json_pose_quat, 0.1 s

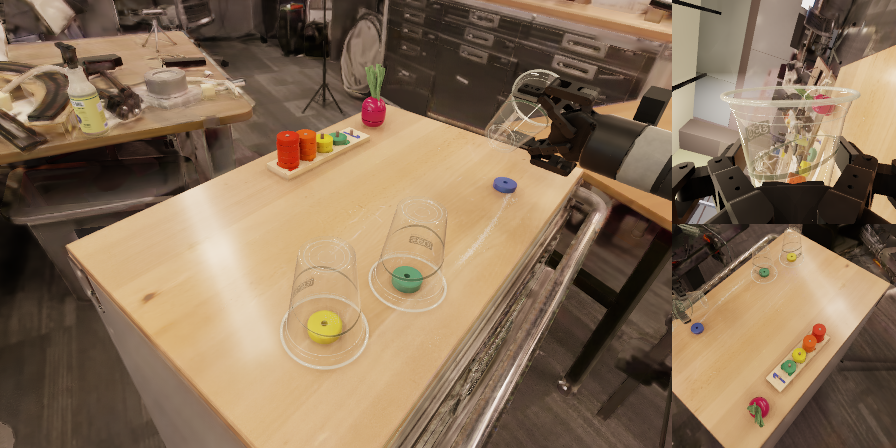R 500 -175 122, 99 -10 -1, -4 -33 -94, 74. Camera 332 437 349, 51 -60 -61, -75 -66 4
{"arm": {"position": [0.500, -0.175, 0.122], "rotation": [0.378, -0.558, 0.438, -0.595], "gripper": 0.074}}

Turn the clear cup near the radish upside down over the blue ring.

{"arm": {"position": [0.493, -0.177, 0.125], "rotation": [0.506, -0.436, 0.558, -0.492]}}
